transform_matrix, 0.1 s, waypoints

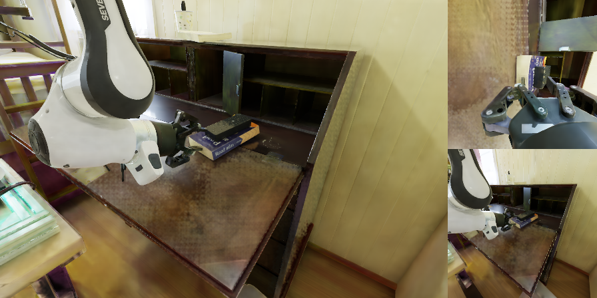R 408 -346 28, 94 -9 -33, 33 -6 94, 50. Camera 2 -688 289, 73 48 -48, 56 -83 2
matrix: 0.104 0.329 0.939 0.408 0.994 -0.055 -0.091 -0.346 0.022 0.943 -0.333 0.028; gripper: 0.050

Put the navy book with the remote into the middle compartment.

matrix: 0.099 0.337 0.936 0.419 0.994 -0.081 -0.076 -0.348 0.050 0.938 -0.343 0.030
